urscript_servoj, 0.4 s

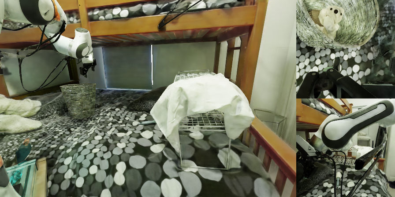R joints 30 25 28 -97 9 155 99, 440 667 391, 12 60 -79, 78 43 45, 78. Camera 226 -500 514, 50 81 -29, 84 -54 -4
servoj([0.5300, 0.4315, 0.4832, -1.6980, 0.1502, 2.7072, 1.7267])
rq_move(19)

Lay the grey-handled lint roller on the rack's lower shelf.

servoj([0.6377, 0.5782, 0.2486, -1.6349, -0.2756, 2.6154, 1.8670])
